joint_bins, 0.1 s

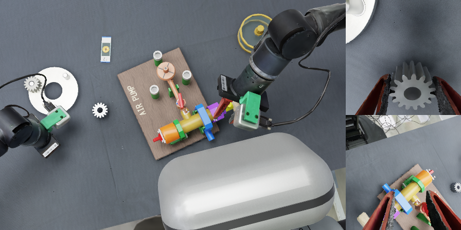R joints 40 139 -50 23 -59 -73, 274 -70 245, -37 52 -77, 48 82 32, 29. L joints -17 119 -65 22 74 5, 360 367 34, 1 -1 -100, -88 -48 -1, 42. Camera 166 75 1037, 17 -5 -98, -26 -96 0

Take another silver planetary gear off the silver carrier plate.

128 128 128 128 128 128 83 128 128 129 128 128 128 0
